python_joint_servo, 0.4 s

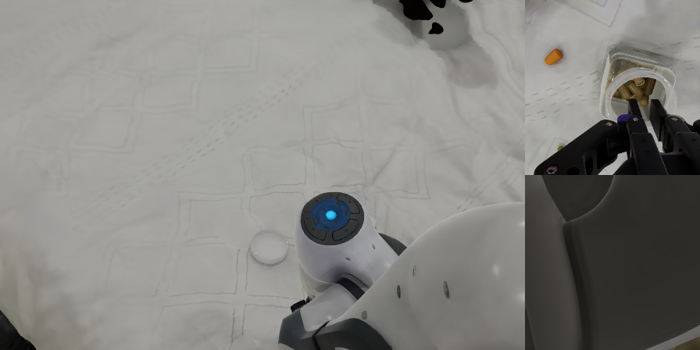R joints 10 29 -18 -129 -4 160 13, 542 -109 110, 4 -18 -98, 28 95 -16, 15. Camera 268 243 1011, 49 -37 -79, -61 -80 0
arm.servo_j([0.168, 0.505, -0.313, -2.254, -0.075, 2.793, 0.231])
arm.gripper.move(0.015)

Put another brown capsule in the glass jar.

arm.servo_j([-0.075, 0.502, -0.201, -2.051, -0.018, 2.600, -0.316])
arm.gripper.move(0.016)
